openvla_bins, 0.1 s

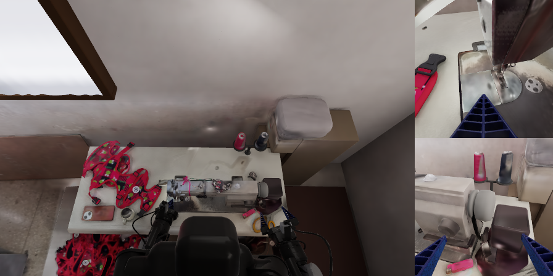R 301 341 1051, -24 -69 69, 97 -23 11, 103. L -197 351 1265, 20 -58 79, 98 18 -11, 0. Camera 1297, -1 -45 -89

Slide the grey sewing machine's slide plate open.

128 128 128 128 128 128 255 128 128 128 128 128 128 0
